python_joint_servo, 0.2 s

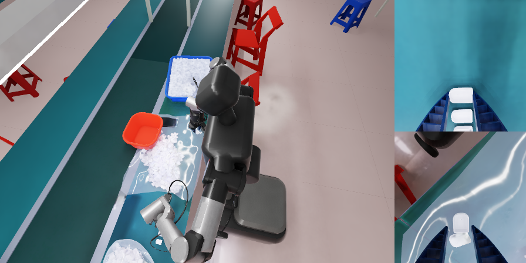R joints -31 -76 62 -135 132 -73 22, 195 -257 25, 0 -1 -100, 64 77 -1, 32. L joints -17 78 -42 -113 -118 -65 -39, 251 353 -1, 0 0 -100, -100 0 0, 30. Camera 31 498 1203, 11 -53 -84, -98 -20 0
right.servo_j([-0.537, -1.318, 1.080, -2.364, 2.307, -1.282, 0.377])
right.gripper.move(0.032)
left.servo_j([-0.296, 1.362, -0.737, -1.975, -2.068, -1.141, -0.689])
left.gripper.move(0.030)

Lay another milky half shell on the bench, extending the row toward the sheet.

right.servo_j([-0.529, -1.292, 1.092, -2.327, 2.325, -1.268, 0.372])
right.gripper.move(0.033)
left.gripper.move(0.025)
